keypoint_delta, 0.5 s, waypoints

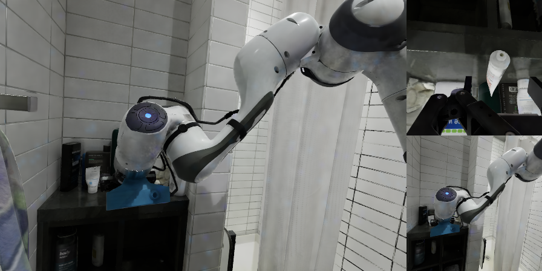R -211 238 574, -33 68 66, -89 1 -46, 71. Camera 585, 1 9 100, 100 -9 0

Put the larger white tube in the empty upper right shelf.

R475541539496502495504501499
